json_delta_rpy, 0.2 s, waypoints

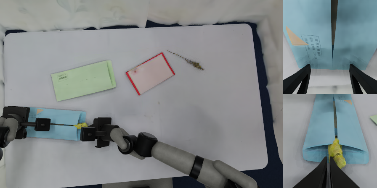R 358 186 20, 12 86 -49, 99 -14 0, 4. L 408 408 19, 3 18 -98, -99 15 -1, 59. Camera 414 17 742, 9 -7 -99, -7 -100 6

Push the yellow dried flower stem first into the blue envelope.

{"right": {"position": {"x": 4.9, "y": 10.6, "z": -2.4}, "rotation": {"roll": -0.7, "pitch": -0.1, "yaw": -1.3}, "grip": 0.04}, "left": {"position": {"x": -1.7, "y": -1.7, "z": -2.0}, "rotation": {"roll": -0.4, "pitch": 0.7, "yaw": -0.2}}}
